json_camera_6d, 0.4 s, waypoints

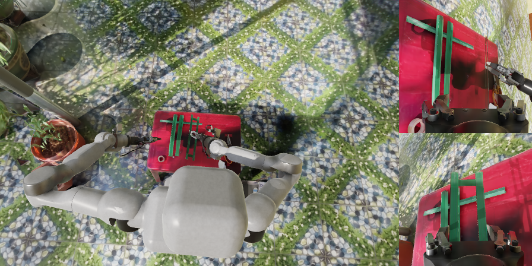R -36 -3 1346, -47 -28 83, 80 25 54, 66. L -255 44 1246, 78 0 63, 61 -20 -76, 79. Camera 1378, 1 -31 -95
{"right": {"position": [-0.036, -0.003, 1.346], "rotation": [0.362, -0.926, -0.107, 0.802, 0.251, 0.541], "gripper": 0.066}, "left": {"position": [-0.255, 0.044, 1.246], "rotation": [-0.125, -0.979, 0.161, 0.613, -0.204, -0.763], "gripper": 0.079}}

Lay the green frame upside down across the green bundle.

{"right": {"position": [-0.058, -0.018, 1.385], "rotation": [0.194, -0.962, -0.193, 0.965, 0.152, 0.213], "gripper": 0.026}, "left": {"position": [-0.255, 0.043, 1.247], "rotation": [-0.125, -0.979, 0.159, 0.612, -0.202, -0.765], "gripper": 0.079}}
